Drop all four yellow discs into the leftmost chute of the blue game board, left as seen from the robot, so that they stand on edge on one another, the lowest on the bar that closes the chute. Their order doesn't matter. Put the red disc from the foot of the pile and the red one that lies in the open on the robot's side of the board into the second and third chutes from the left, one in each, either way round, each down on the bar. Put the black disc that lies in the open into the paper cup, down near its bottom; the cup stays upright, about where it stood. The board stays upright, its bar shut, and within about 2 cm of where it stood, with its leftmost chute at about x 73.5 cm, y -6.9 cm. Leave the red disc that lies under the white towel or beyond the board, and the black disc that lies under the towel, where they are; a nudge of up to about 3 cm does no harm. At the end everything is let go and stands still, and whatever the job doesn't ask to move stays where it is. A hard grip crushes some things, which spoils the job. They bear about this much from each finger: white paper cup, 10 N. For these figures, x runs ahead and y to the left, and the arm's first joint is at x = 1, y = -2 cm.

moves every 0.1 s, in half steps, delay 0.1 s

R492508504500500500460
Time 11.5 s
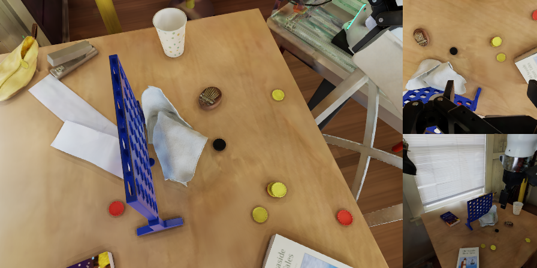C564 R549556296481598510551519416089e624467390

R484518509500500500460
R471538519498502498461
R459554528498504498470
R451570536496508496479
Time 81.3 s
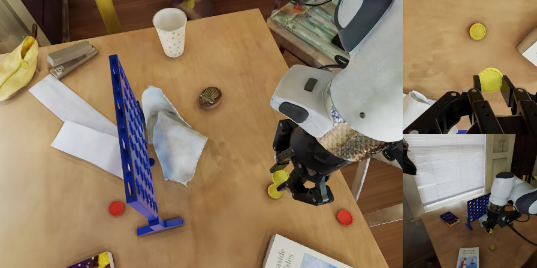C564 R533605285481598494525499403031e589474373

R442420504488500554490
R438424498486502553490
R432430495486502553490
R430434489486502551490
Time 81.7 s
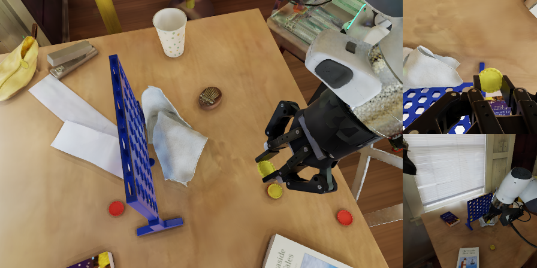C564 R523594285454588488525500403031e599470374

R425436483486502551490
R419436475484500551490
R411438473486502553490
R405442472486502553490
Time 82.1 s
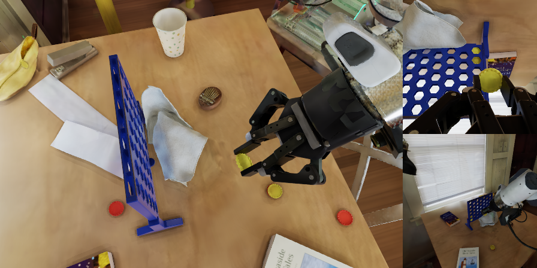C564 R513585285433572482526500403031e600470375

R403448466484502553490
R402456462484502551490
R400466460484502551490
R400474458484502549490
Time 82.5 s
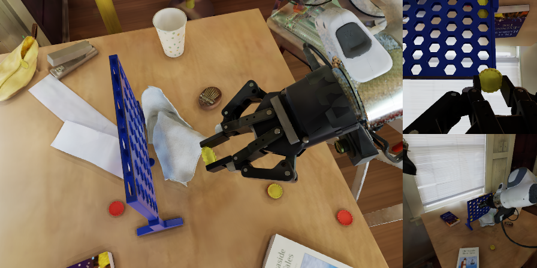C564 R500576283415549479525502403031e597471374

R404486458486500541490
R412494461487500533490
R421500465491500524490
R433502468493500518490
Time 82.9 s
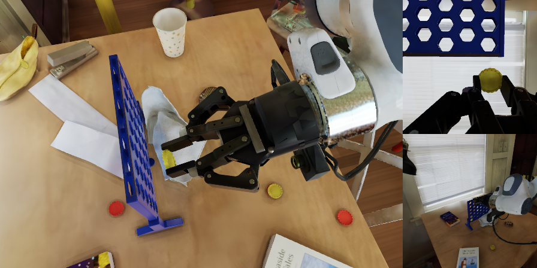C564 R488572280407528476525501403031e588474372

R449504472495500514490
R457506474494502508490
R463508477496502504490
R465508479
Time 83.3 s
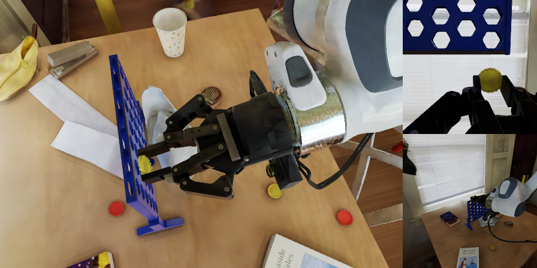C564 R481573278405521476525500403031e582477370

R467508481
R467510481
R467512481
R469512483
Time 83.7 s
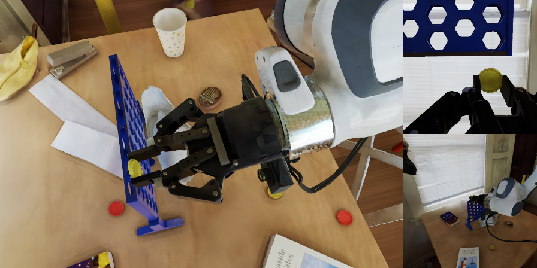C564 R478573277405521476525499403031e579479370

R475510485
R481510485
R485508487
R487506486
